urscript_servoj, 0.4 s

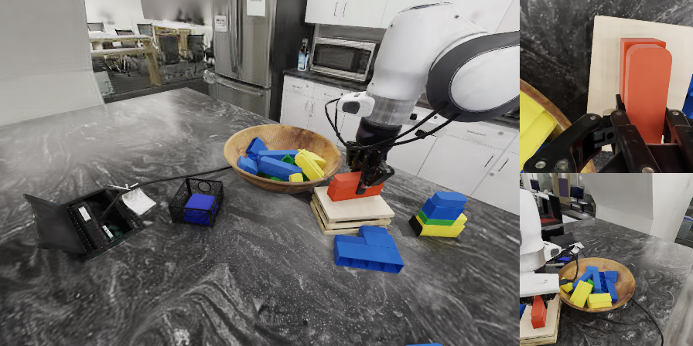R joints 11 -11 -10 -140 -2 129 -45, 458 8 99, 0 0 -100, -73 68 0, 29. Camera 427 496 428, 43 -69 -58, -83 -56 4
servoj([0.1936, -0.1985, -0.1746, -2.4488, -0.0374, 2.2556, -0.7898])
rq_move(172)

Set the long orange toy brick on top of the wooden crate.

servoj([0.1944, -0.1920, -0.1742, -2.4583, -0.0355, 2.2716, -0.7894])
rq_move(255)
